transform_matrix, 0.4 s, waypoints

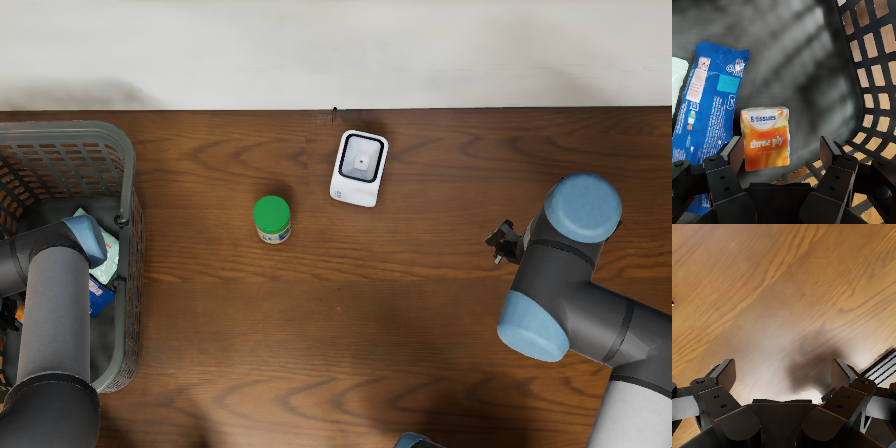R 328 -260 349, 0 -2 -100, -67 -74 2, 85. L 349 525 113, -27 -5 -96, -92 32 24, 67. Camera 44 9 1412, 32 0 -95, -1 -100 0
right matrix: 0.740 -0.672 -0.005 0.328 -0.672 -0.740 -0.020 -0.260 0.010 0.018 -1.000 0.349; gripper: 0.085
left matrix: -0.297 -0.917 -0.267 0.349 -0.946 0.320 -0.046 0.525 0.127 0.239 -0.963 0.113; gripper: 0.067

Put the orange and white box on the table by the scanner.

left matrix: -0.304 -0.914 -0.268 0.349 -0.943 0.329 -0.051 0.526 0.135 0.237 -0.962 0.057
